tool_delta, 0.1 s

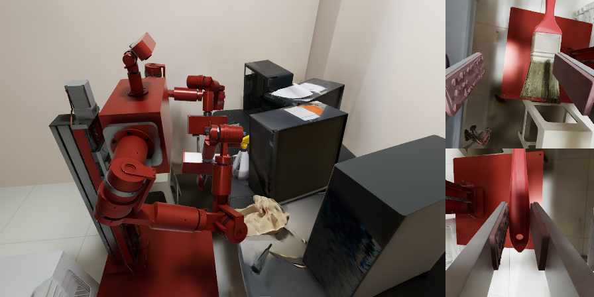R -86 654 722, -19 93 32, 98 16 14, 18. L -72 618 857, -5 94 -34, -96 -15 -26, 63. Camera 776, 0 56 83, 100 0 0

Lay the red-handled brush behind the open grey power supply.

R498502500500500501482 L508527507494499513499
